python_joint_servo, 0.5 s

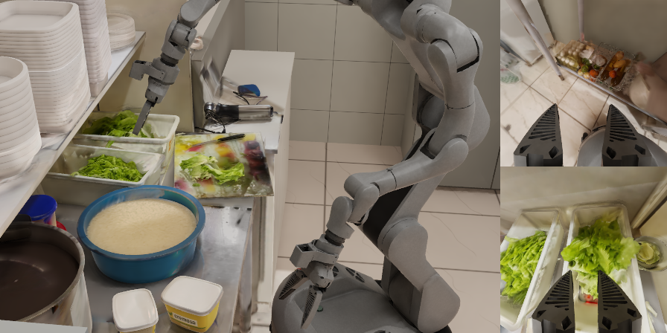R joints 63 -54 -144 -80 155 -20 -31, 672 -415 129, 44 -9 -89, -45 -88 -14, 61. L joints 67 0 -1 -101 0 55 1, 436 241 -191, 48 2 -88, 2 -100 -1, 119. Base. Camera 1092 1434 1101, -34 -78 -52, -92 40 0
right.servo_j([1.106, -0.937, -2.519, -1.405, 2.697, -0.341, -0.543])
right.gripper.move(0.061)
left.servo_j([1.169, -0.007, -0.015, -1.762, 0.003, 0.963, 0.015])
left.gripper.move(0.119)
base.move(0.000, 0.000, 0.000)

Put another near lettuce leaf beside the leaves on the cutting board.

right.servo_j([1.048, -0.893, -2.505, -1.304, 2.698, -0.370, -0.495])
right.gripper.move(0.060)
